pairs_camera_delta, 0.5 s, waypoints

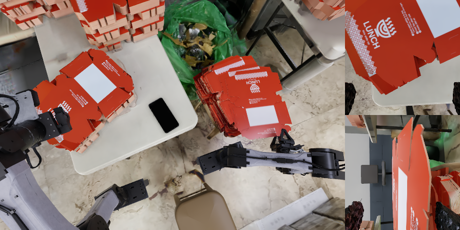R 573 97 970, 14 -90 41, 1 42 91, 69. L -353 20 527, -18 -21 96, 94 -34 10, 94. Camera 984, 0 -27 -96

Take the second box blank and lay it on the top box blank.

R: position x=+0 y=-6 z=-15 rotation rx=-0.5 ry=-0.5 rz=+0.2 grip=-42 | L: position x=+0 y=+0 z=+0 grip=-34
